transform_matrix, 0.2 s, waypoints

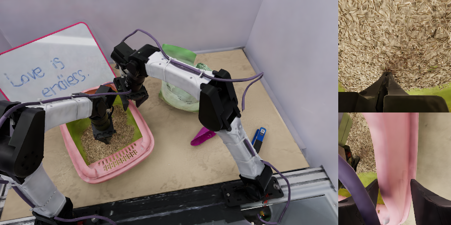R 355 71 130, 21 35 -91, 36 -90 -26, 46. L 279 187 22, 19 11 -98, 14 -99 -8, 0. Camera -124 1 749, 56 -9 -82, -16 -99 0
right matrix: 0.909 0.360 0.210 0.355 0.275 -0.897 0.345 0.071 0.313 -0.256 -0.915 0.130; gripper: 0.046
left matrix: 0.972 0.137 0.193 0.279 0.117 -0.987 0.108 0.187 0.205 -0.083 -0.975 0.022; gripper: 0.000

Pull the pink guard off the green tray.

right matrix: 0.904 0.369 0.214 0.354 0.289 -0.899 0.329 0.074 0.314 -0.236 -0.920 0.121; gripper: 0.045
left matrix: 0.977 0.123 0.175 0.274 0.105 -0.988 0.111 0.192 0.187 -0.090 -0.978 0.005
